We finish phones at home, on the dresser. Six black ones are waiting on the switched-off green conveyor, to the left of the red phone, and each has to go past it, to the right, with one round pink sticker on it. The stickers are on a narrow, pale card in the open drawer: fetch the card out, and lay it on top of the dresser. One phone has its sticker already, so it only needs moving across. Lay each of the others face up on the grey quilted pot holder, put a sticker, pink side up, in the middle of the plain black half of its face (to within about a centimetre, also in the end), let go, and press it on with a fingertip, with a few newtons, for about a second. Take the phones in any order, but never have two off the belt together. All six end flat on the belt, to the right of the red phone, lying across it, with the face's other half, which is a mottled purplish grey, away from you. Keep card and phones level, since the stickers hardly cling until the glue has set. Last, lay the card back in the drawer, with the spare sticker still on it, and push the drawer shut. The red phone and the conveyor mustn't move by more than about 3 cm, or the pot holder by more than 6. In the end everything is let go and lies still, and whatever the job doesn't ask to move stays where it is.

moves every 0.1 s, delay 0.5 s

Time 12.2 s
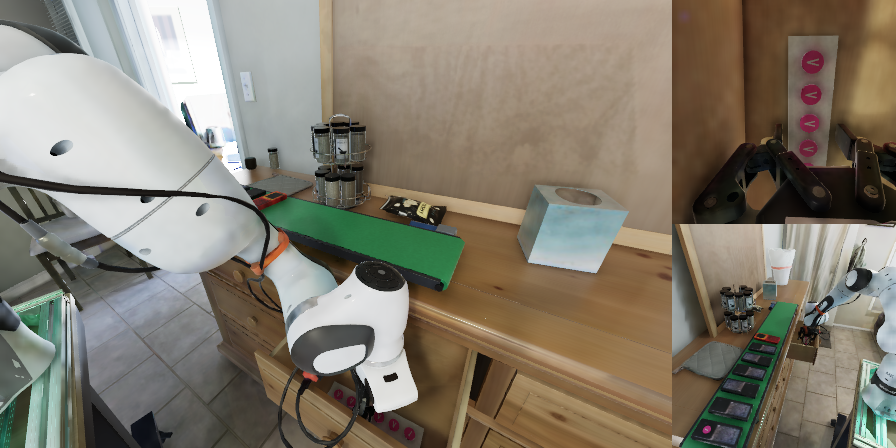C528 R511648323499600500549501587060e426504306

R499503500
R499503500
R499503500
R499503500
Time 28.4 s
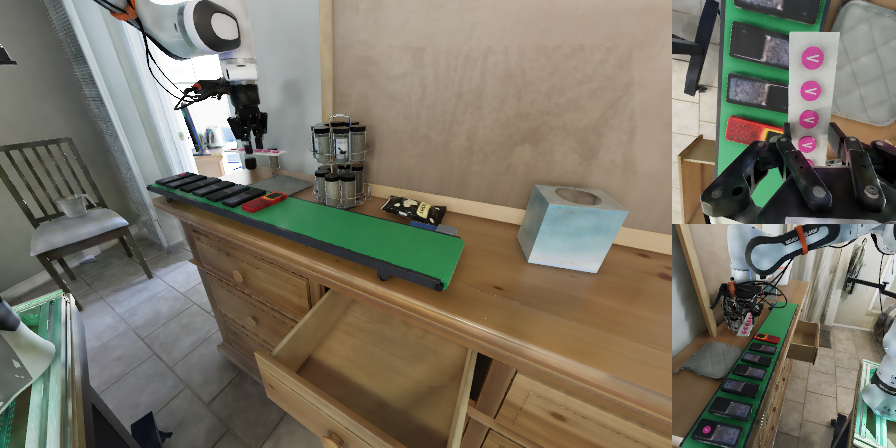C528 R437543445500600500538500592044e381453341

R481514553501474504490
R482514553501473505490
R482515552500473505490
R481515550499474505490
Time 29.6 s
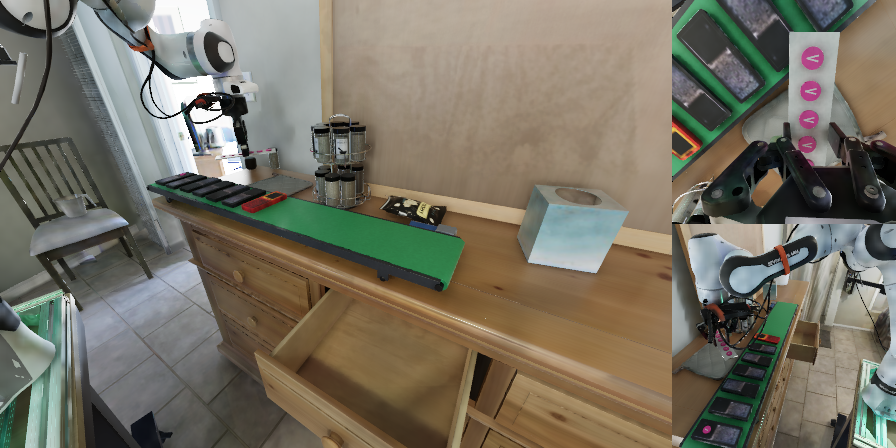C528 R419552476504600502467499594044e391467358

R486522544497475503490
R486523544497476503490
R487529539496478503490
R489535534496481503490
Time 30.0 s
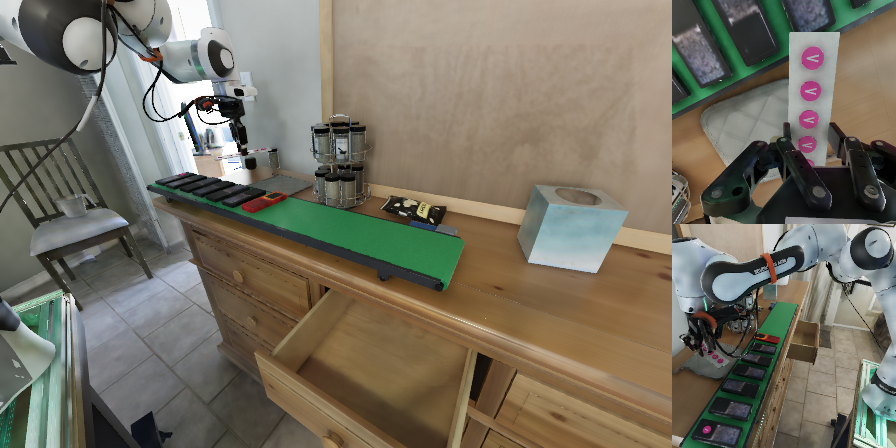C528 R412554487503600502445500584044e392475367

R494543524496487503490
R499549514496493503490
R503540505496497503490
R505537500497499503490
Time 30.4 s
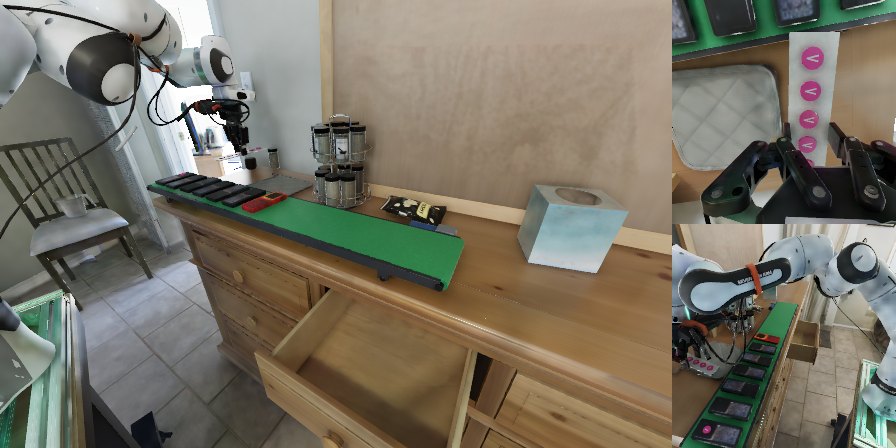C528 R406557500503600503425500566044e389485378

R504533499498500502490
R503530499
R502530496
R500529494
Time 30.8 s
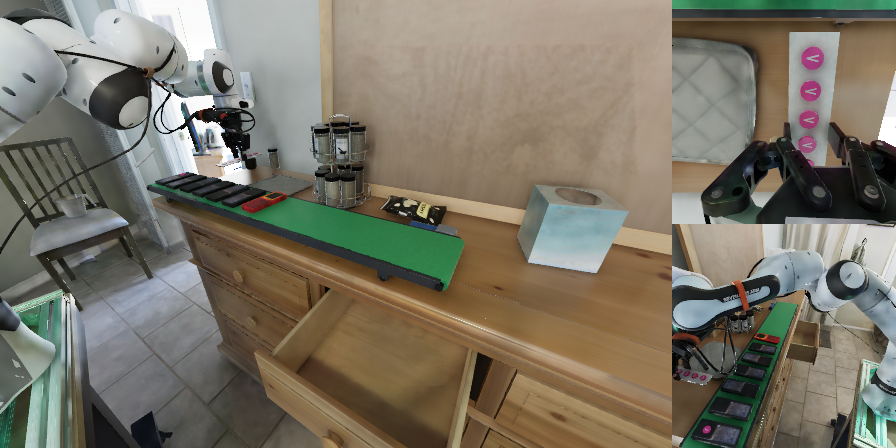C528 R402566507501600502416500554044e386494386

R500528492
R500525491
R500524491498502501490
R500523490498502501490
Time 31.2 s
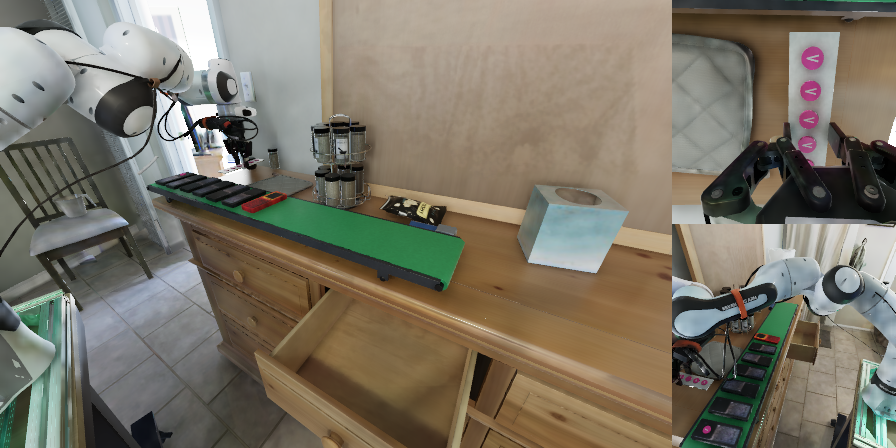C528 R402571508501600502416500553044e386497387

R499522490498502500490
R499520490498503500490
R500517491497503500490
R500513491497503500490
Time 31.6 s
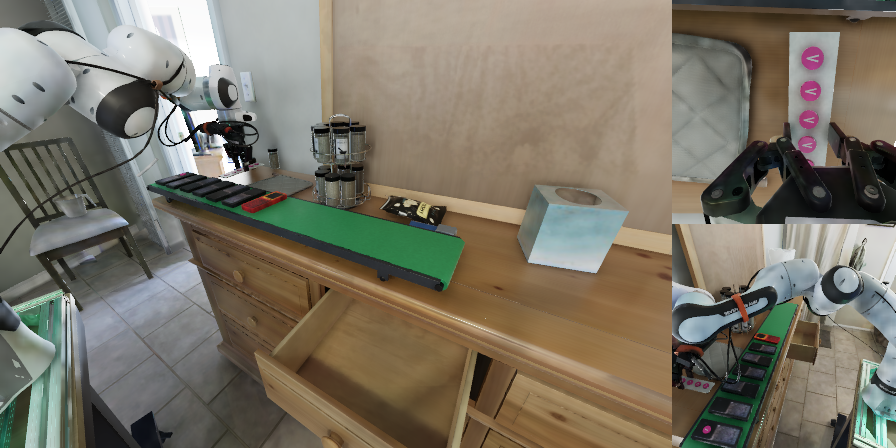C528 R402575507500600502415499552044e387497387

R501511493498503500490
R501511493498503500490
R502511493498504500490
R502511493498504500490
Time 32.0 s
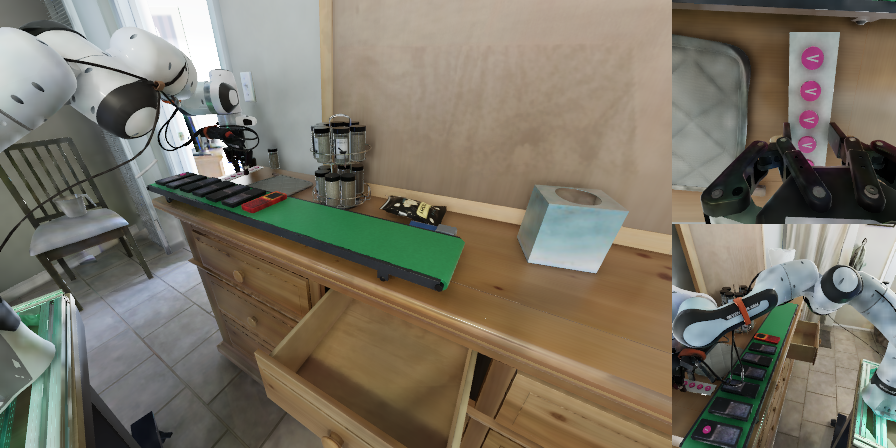C528 R401578506500600502414499551044e389497386

R502509494498503500490
R501507496
R500504498
R499502500
hold
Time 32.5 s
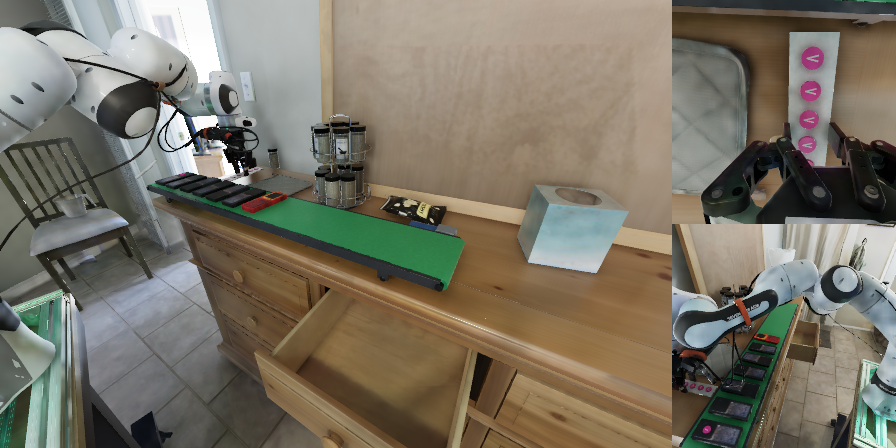C528 R401579505500600501415500553044e389497386

hold
Re489492504
Re477484507
R499499501e464477510
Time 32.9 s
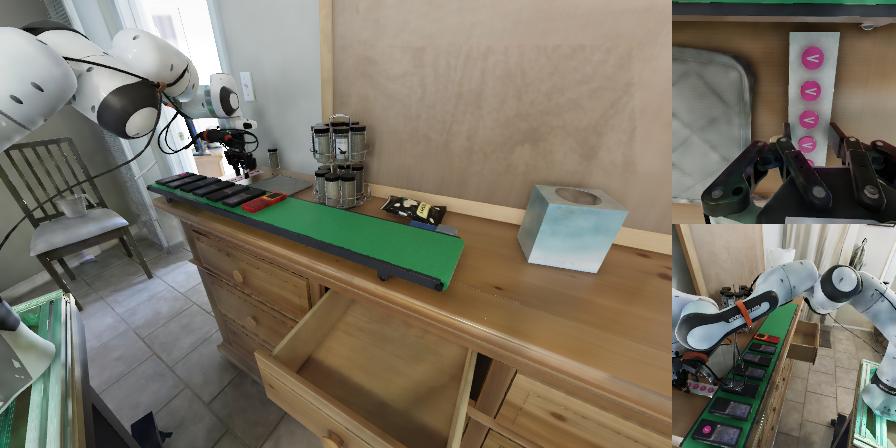C528 R401581504500600500416500554044e389498385

R499492501e456474511
R499488501e452476511
R499490501e452481511
R501496500
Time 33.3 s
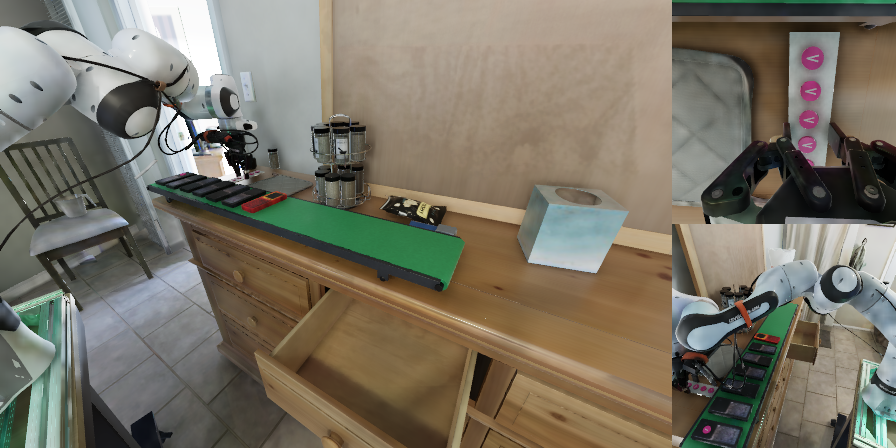C528 R402582504500600500417500555044e388497386

R502503500
R501506500
R500505500
R497501502
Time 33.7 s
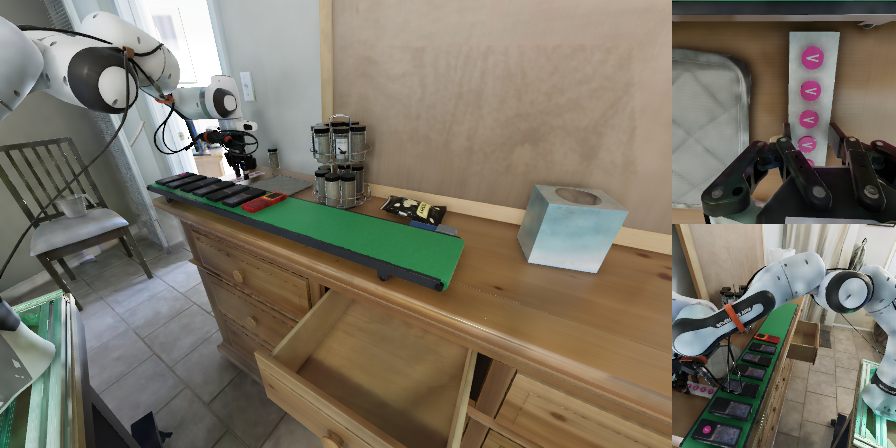C528 R401580504500600499416501555044e376491389

R495498504
R494497504
R495497503
R498497502
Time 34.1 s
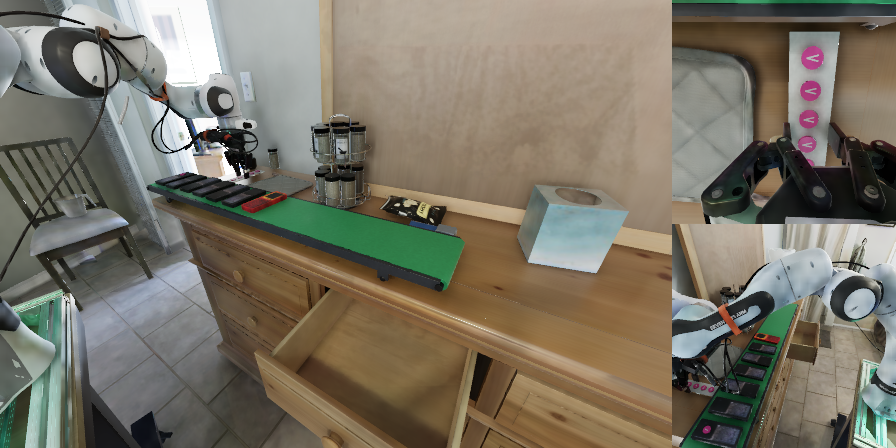C528 R403582504501600499416501554044e371489390

R501498501
R502499500
hold
hold
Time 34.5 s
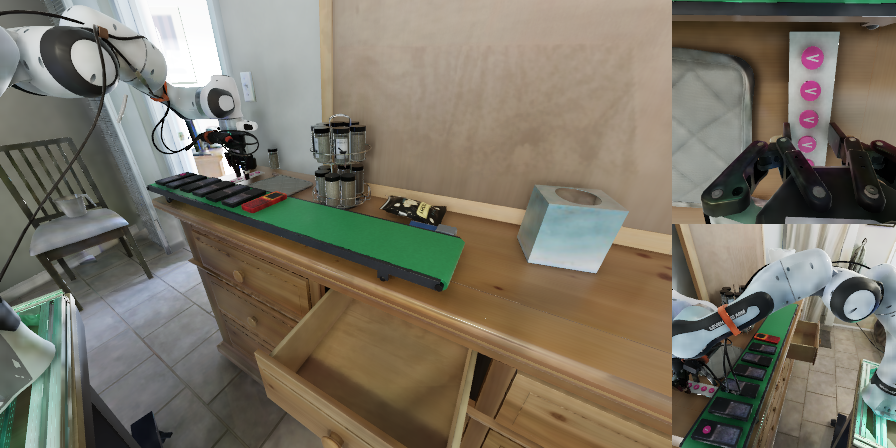C528 R401582504500600500416500554044e370489390

hold
hold
R500503501
R500505501
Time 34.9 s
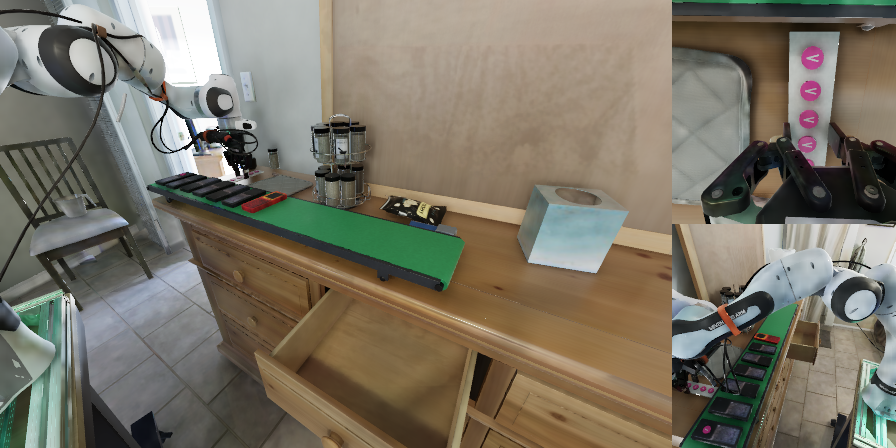C528 R401581504500600500416500554044e370489390

R500508501
R500510501
R500512501
R500514501
R500514501
R501515502
R501512503
R501510503
R501507503
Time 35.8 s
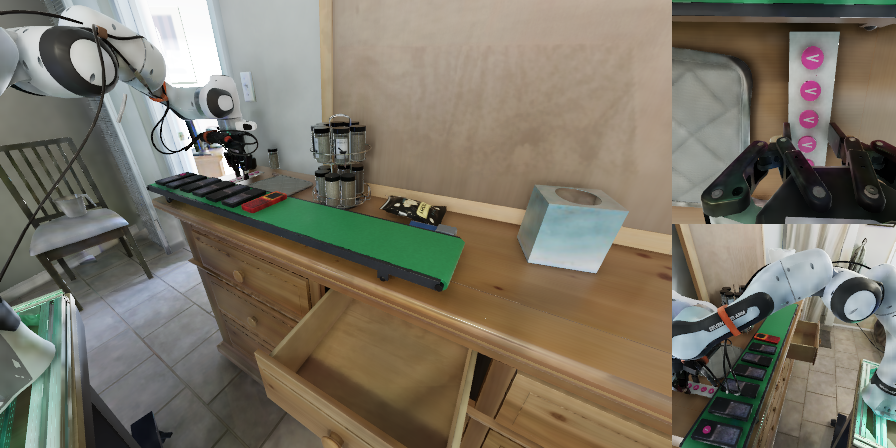C528 R401582504500600499416501554044e370489391

R501506503
R501506503
R501505502
R501504501
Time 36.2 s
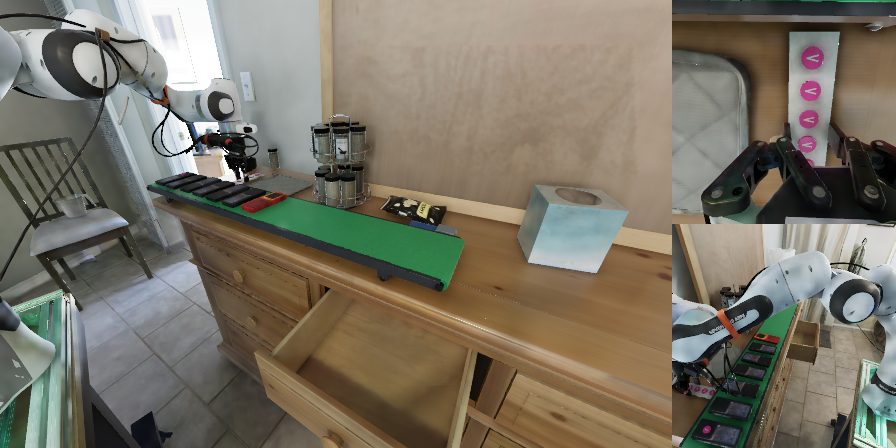C528 R401584504500600499416501554044e370490391

R500502500
R500502500
R500502500
R500502500
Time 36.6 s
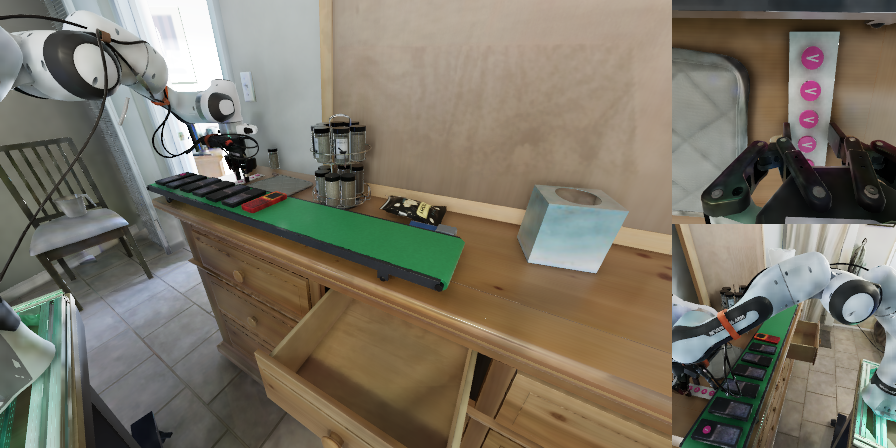C528 R401585504500600500416500554044e370491391

R500502500
R500502500
R500502500
R499502500
R499502500
R499502500
R499501500
R499499500
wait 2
R499499500500500500514
R499499500500500500514
R499499500500500500514
R500498500500500500508
R500496500
R500496500
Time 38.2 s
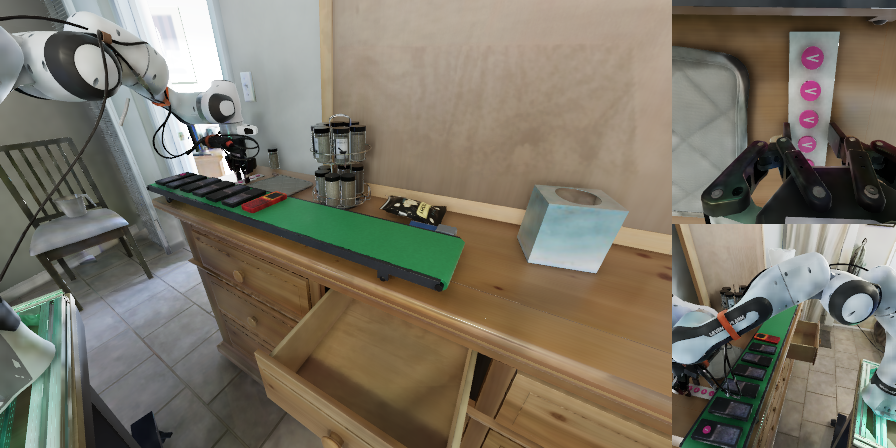C528 R402585504500600500416500554044e370491391

R501496500
R501496499
R501496499
R501496499
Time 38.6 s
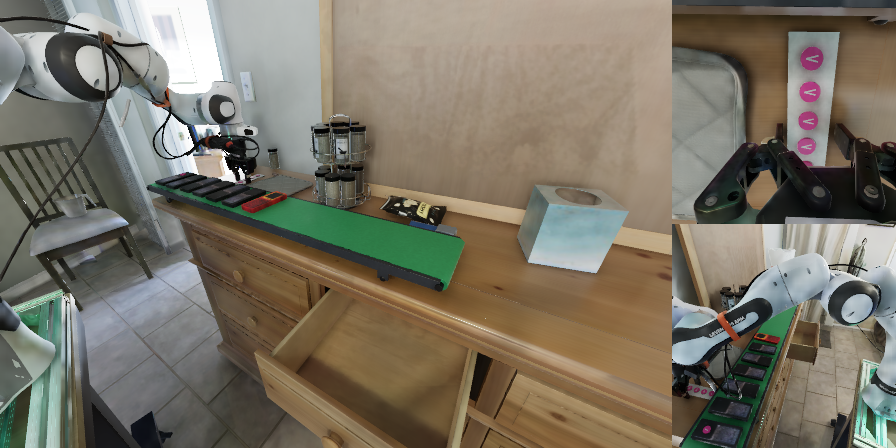C528 R401586505500600500416500554058e370491391

R500496500
R500488499
R500479499
R500464498
R499451496
R500447491
R500448486
R504461474
R507474463
R510488452497500501500
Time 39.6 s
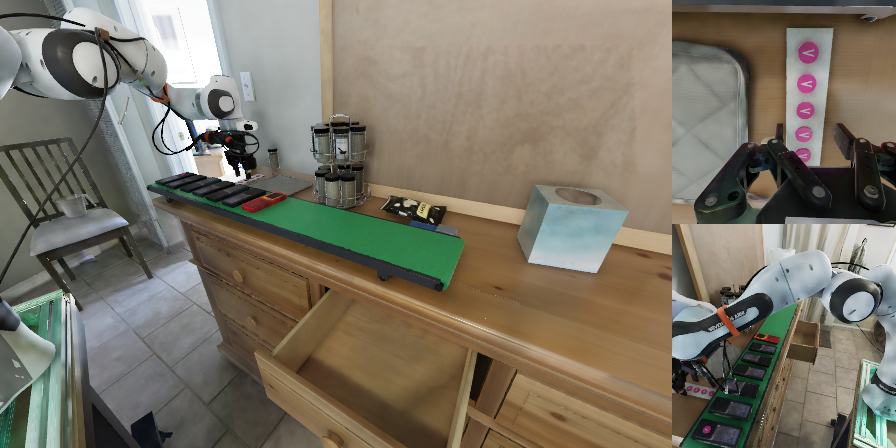C528 R402578506500600502416500554058e370488390

R510497444497499501500
R510501442
R509502441
R509502441
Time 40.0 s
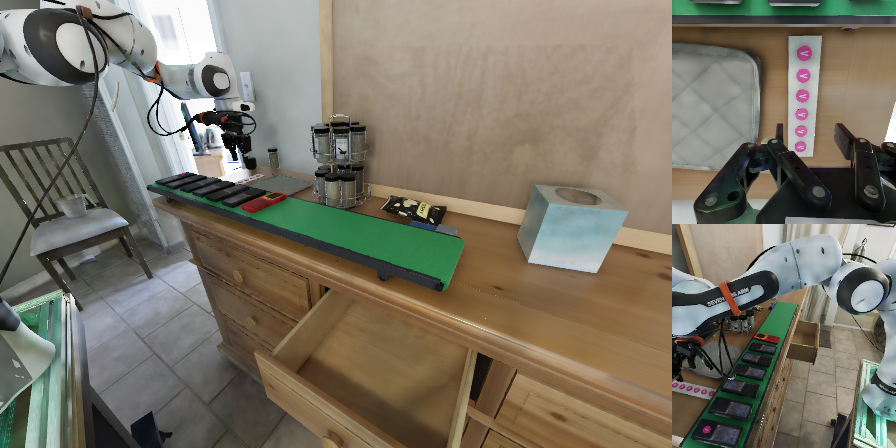C528 R404564503501600502417500555058e370482386

R509501441
R509500441
R509500441
R509500442
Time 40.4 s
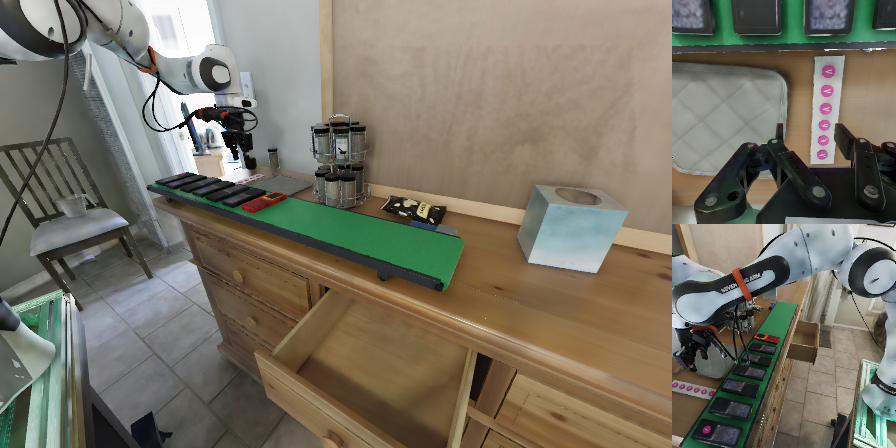C528 R409563491501600500417501556058e370472378

R510499442501499501500
R510499443
R510499444
R510499445
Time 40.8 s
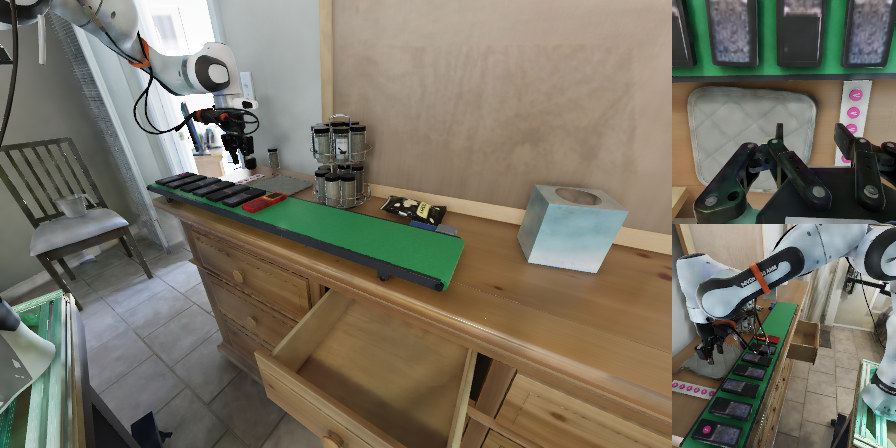C528 R414563477501600499417501556058e370464369

R510499446
R510499447
R510499447
R509498450502500501500
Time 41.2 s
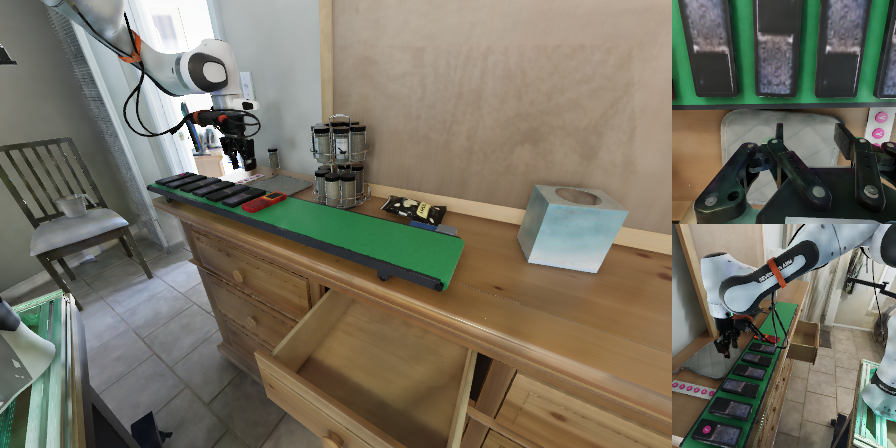C528 R418563462501600498417502556058e369457360

R508498454
R506498462503499501500
R504503470503499501500
R502507477503499501500
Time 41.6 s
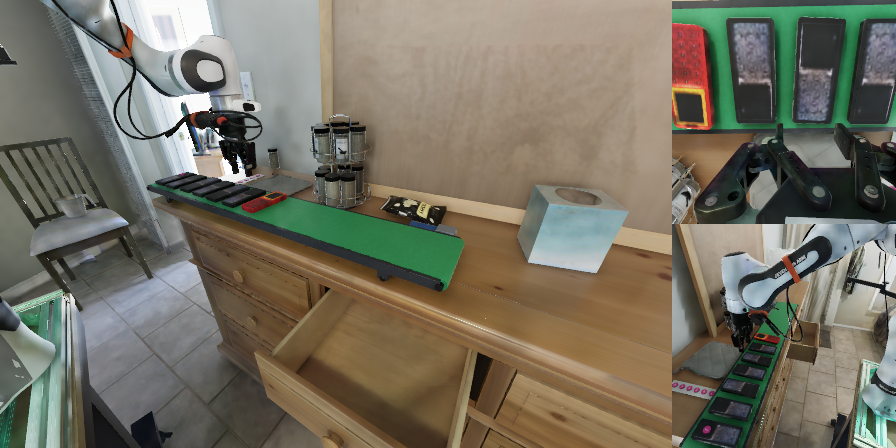C528 R423563448501600498417502556058e367452352

R501509482503499501500
R501509486
R501507489
R501506492502499501505
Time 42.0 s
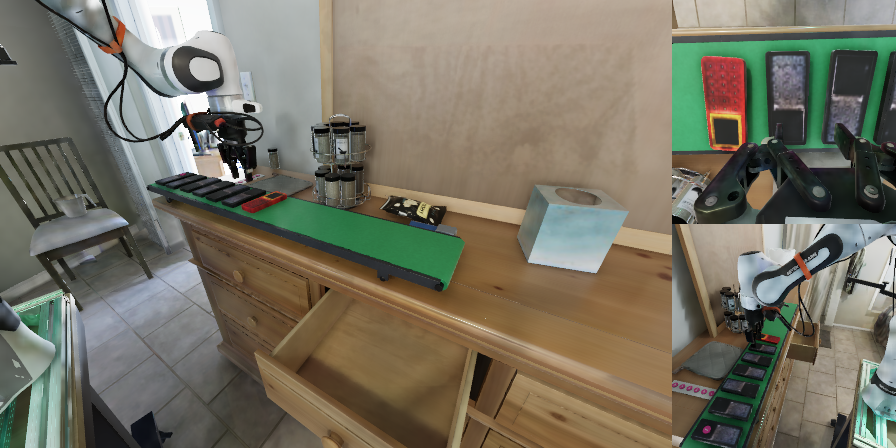C528 R427563437501600498418502557058e366450346

R500506495502499501505
R500507496
R501509497
R501507498
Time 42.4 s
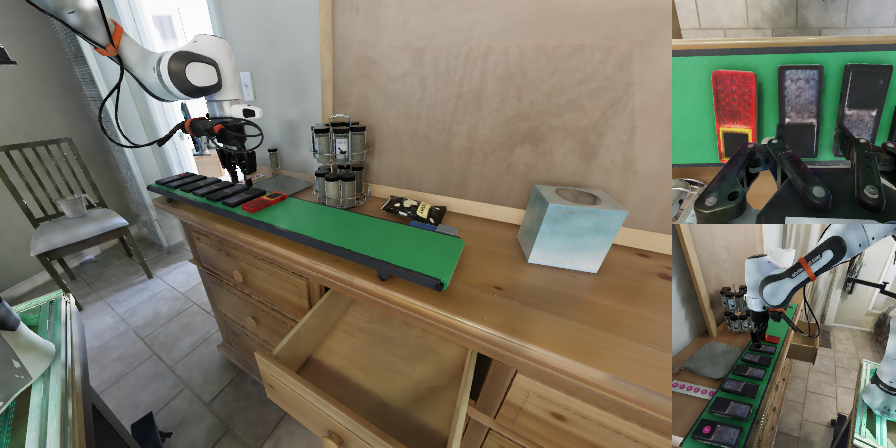C528 R427566433501600498418502557058e365449344

R502505498
R502504499
R502503499
R503503499
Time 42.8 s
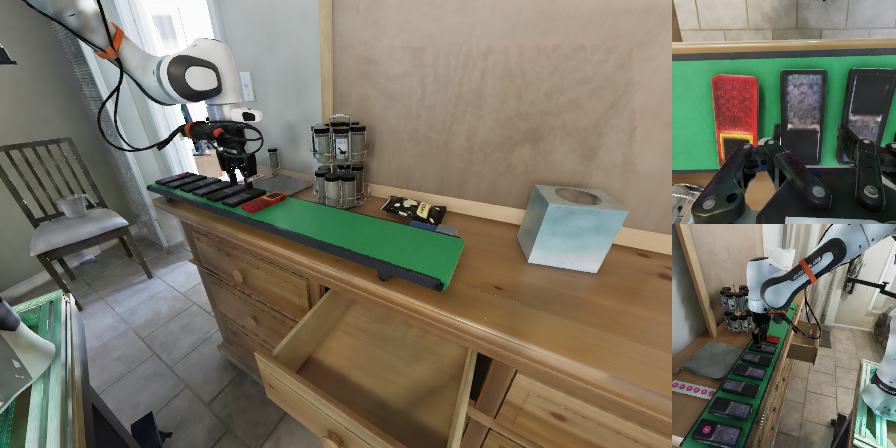C528 R427567432501600498418502557063e365449344

R503503499
R502502499
R501502500
hold
hold
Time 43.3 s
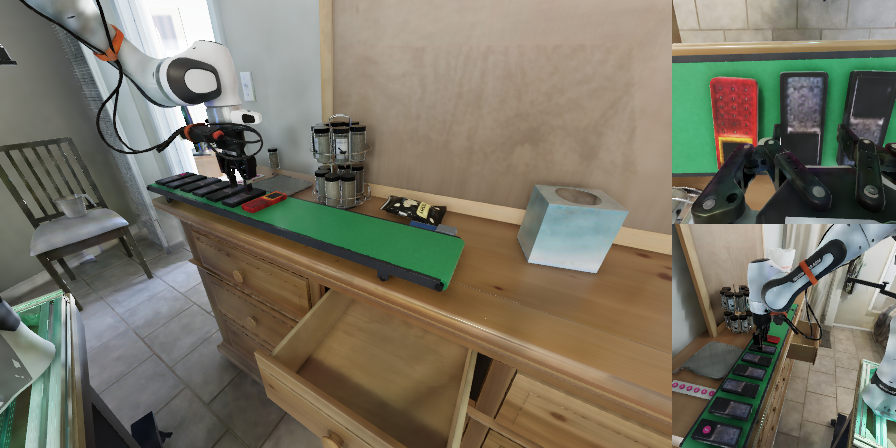C528 R427568432501600498418501557063e365449344

hold
hold
R499503500
R500506500
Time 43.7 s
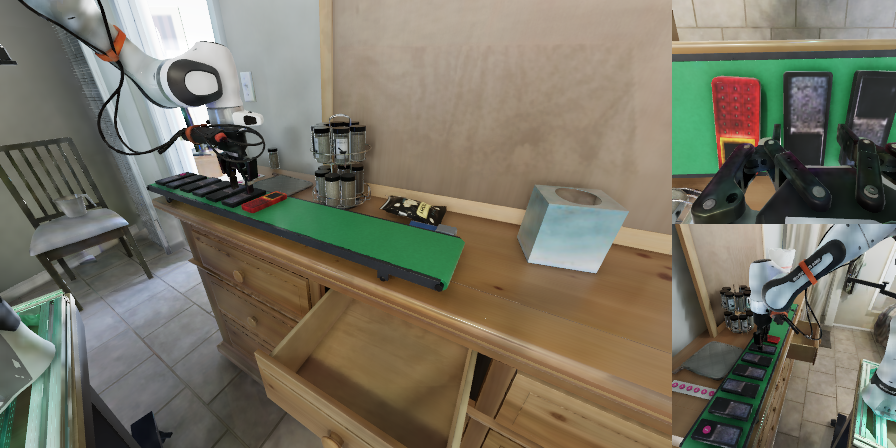C528 R428569431500600500417500556063e365449344

R500508499
R500509499
R500509500
R500508500
R501507500
R501507500
